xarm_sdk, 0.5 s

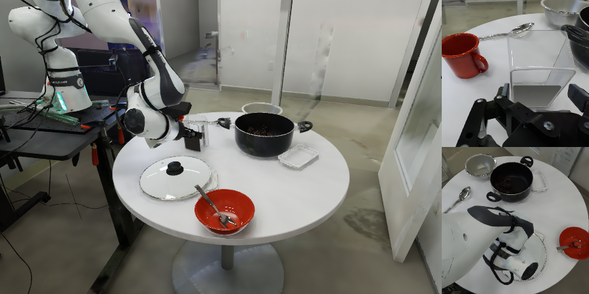R 546 -55 84, 22 84 -50, 97 -25 0, 85. Camera 838 -971 549, -16 86 -48, 98 19 0
arm.set_servo_cartesian([546.1, -54.6, 84.0, -179.5, -60.2, 75.0])
arm.set_gripper_position(850)

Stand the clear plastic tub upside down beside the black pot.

arm.set_servo_cartesian([546.2, -55.3, 81.9, -179.5, -60.5, 74.8])
arm.set_gripper_position(845)
